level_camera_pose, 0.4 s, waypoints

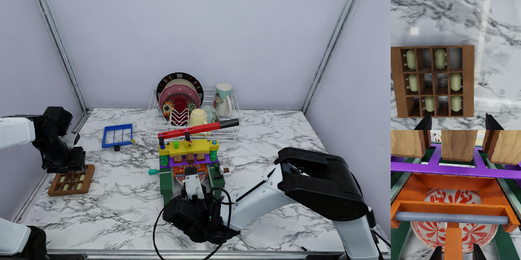R -1 590 415, -12 30 95, 99 -6 14, 29. L -394 562 458, -3 97 26, 99 0 12, 54. Camera 652, 1 64 77, 100 -2 0
R500648354488530595599494514029 L402641365497597526599500512054

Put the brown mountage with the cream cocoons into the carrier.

R499648354488530595599494515030 L402641364496597526599500512055
